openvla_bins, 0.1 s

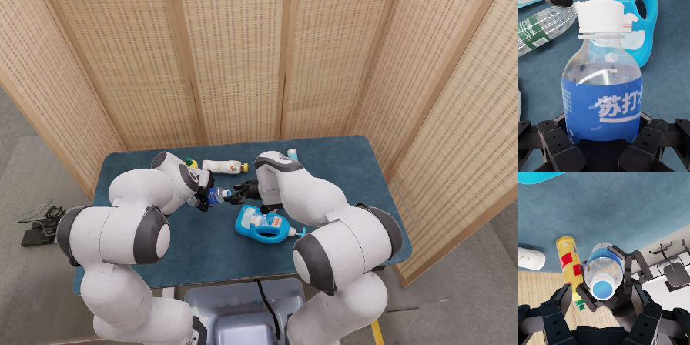R -104 80 1185, -82 13 56, -44 49 -75, 68. L -187 106 1265, 43 45 78, -15 89 -43, 52. Camera 1252, 1 -57 -82

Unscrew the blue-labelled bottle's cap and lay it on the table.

128 128 128 128 128 128 205 128 128 128 128 128 128 38
